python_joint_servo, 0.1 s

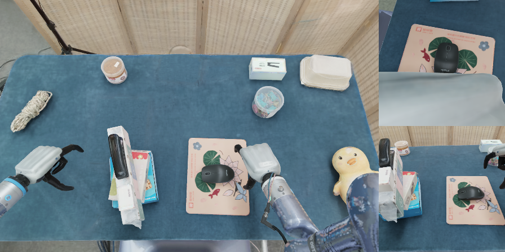R joints 83 -71 -25 -122 -20 74 -18, 375 -176 110, -10 49 -87, 98 19 -1, 98, tips -34 69 137, -41 152 145, -43 71 94, -50 77 71, -59 81 52. L joints -20 -56 -16 -92 95 36 -23, 362 321 118, -6 -54 -84, 100 -7 -3, 99, tips -12 67 141, -5 153 151, 13 75 101, 26 80 83, 41 83 71. Camera 230 -24 836, 36 1 -93, 2 -100 -1
right.servo_j([1.442, -1.238, -0.429, -2.130, -0.354, 1.289, -0.315])
right.gripper.move(0.098)
right.move_thumb(-0.034, 0.069, 0.137)
right.move_index(-0.041, 0.152, 0.145)
right.move_middle(-0.043, 0.071, 0.094)
right.move_ring(-0.050, 0.077, 0.071)
right.move_little(-0.059, 0.081, 0.052)
left.servo_j([-0.356, -0.983, -0.278, -1.603, 1.652, 0.629, -0.399])
left.gripper.move(0.099)
left.move_thumb(-0.012, 0.067, 0.141)
left.move_index(-0.005, 0.153, 0.151)
left.move_middle(0.013, 0.075, 0.101)
left.move_ring(0.026, 0.080, 0.083)
left.move_little(0.041, 0.083, 0.071)

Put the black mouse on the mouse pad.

right.servo_j([1.438, -1.229, -0.432, -2.137, -0.362, 1.302, -0.318])
right.gripper.move(0.104)
left.gripper.move(0.104)
